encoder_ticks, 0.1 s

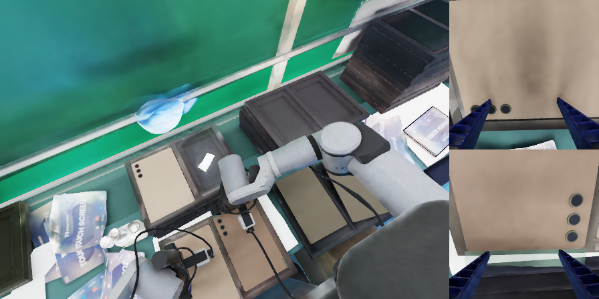R joints -85 -23 90 -79 98 -67 -10, 334 4 44, -11 0 -99, 4 100 -1, 102. L joints -18 68 -40 -125 55 73 129, 232 247 41, 1 -15 -99, -100 5 -1, 101. Camera 195 115 868, 40 -21 -89, -47 -88 0
1077,1784,3077,1147,3160,1282,1929,102,1849,2817,1593,627,2679,2876,3521,101

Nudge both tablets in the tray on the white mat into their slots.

1080,1779,3083,1115,3166,1284,1951,102,1852,2815,1589,631,2678,2877,3521,102
